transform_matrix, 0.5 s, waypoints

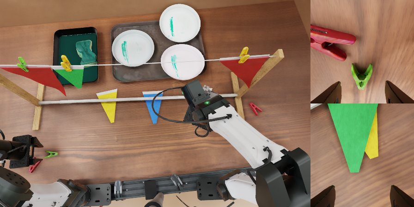R 247 -178 69, 18 -12 -98, -43 -90 3, 53. L 151 409 46, 1 -25 -97, 100 5 0, 44. Camera 50 -6 853, 32 -2 -95, -5 -100 0
right matrix: 0.884 -0.433 0.178 0.247 -0.417 -0.901 -0.123 -0.178 0.214 0.034 -0.976 0.069; gripper: 0.053
left matrix: -0.050 0.999 0.009 0.151 0.967 0.051 -0.249 0.409 -0.249 -0.004 -0.969 0.046; gripper: 0.044

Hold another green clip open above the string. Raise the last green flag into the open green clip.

right matrix: 0.905 -0.425 -0.001 0.260 -0.424 -0.905 0.008 -0.172 -0.005 -0.007 -1.000 0.017; gripper: 0.054
left matrix: -0.019 1.000 0.008 0.151 0.965 0.020 -0.263 0.405 -0.263 0.002 -0.965 0.016
